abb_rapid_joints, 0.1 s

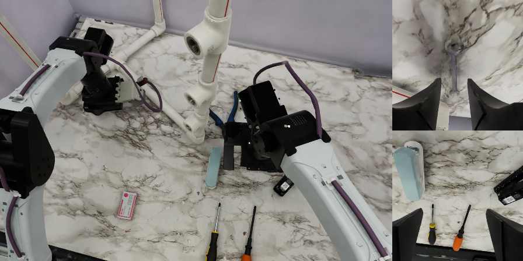R joints 32 117 104 -64 4 21, 351 -82 111, 22 7 -97, 18 -98 -3, 88. L joints 3 135 114 -68 3 77, 454 354 22, 2 -4 -100, -96 -27 0, 37. Camera 150 5 746, 37 8 -92, 22 -97 1
T_ROB_R: MoveAbsJ [31.9,116.5,103.6,-63.7,3.7,21.1], vmax, fine, tool0;
T_ROB_R: g_MoveTo 88.2;
T_ROB_L: MoveAbsJ [2.8,135.4,114.3,-67.7,3.1,76.9], vmax, fine, tool0;
T_ROB_L: g_MoveTo 36.8;

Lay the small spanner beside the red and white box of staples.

T_ROB_R: MoveAbsJ [29.5,122.5,110.7,-61.4,2.7,15.3], vmax, fine, tool0;
T_ROB_L: MoveAbsJ [2.7,137.2,114.1,-66.9,3.1,77.8], vmax, fine, tool0;
T_ROB_L: g_MoveTo 36.1;
